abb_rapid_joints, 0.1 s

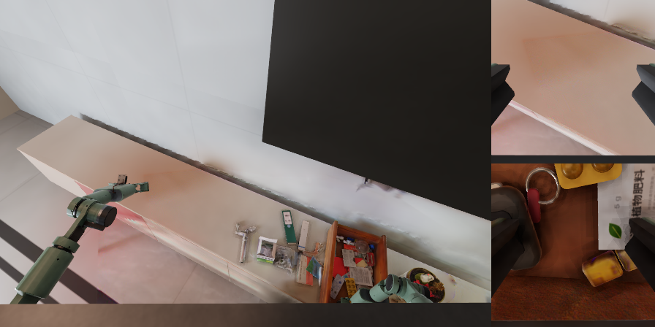R joints 95 -90 -62 -34 12 45 -7, 277 -470 48, -7 2 -100, -26 -97 0, 66. L joints 79 99 -93 -83 10 45 -17, 671 436 395, 73 -2 -68, -1 -100 3, 75. Torso joints 688. Base. Camera 103 0 1181, 66 -1 -75, -1 -100 1
T_ROB_R: MoveAbsJ [95.1,-90.2,-62.4,-33.6,11.6,45.2,-7.3], vmax, fine, tool0;
T_ROB_R: g_MoveTo 66.5;
T_ROB_L: MoveAbsJ [78.8,98.8,-92.9,-82.6,9.9,45.3,-17.4], vmax, fine, tool0;
T_ROB_L: g_MoveTo 75.4;
Set_torso [688.0];
Set_base [0.0,0.0,0.0];

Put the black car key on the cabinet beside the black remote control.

T_ROB_R: MoveAbsJ [95.0,-90.8,-62.8,-34.5,11.5,45.8,-7.4], vmax, fine, tool0;
T_ROB_R: g_MoveTo 60.5;
